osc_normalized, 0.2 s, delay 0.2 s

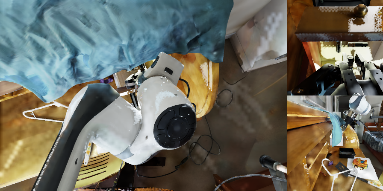R 682 -123 256, 48 14 -87, -29 96 -1, 13. Camera 544 -123 773, 10 0 -99, 0 -100 0

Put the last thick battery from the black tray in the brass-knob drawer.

[0.027, 0.005, -0.073, 0.000, 0.000, 0.000, 0.99]
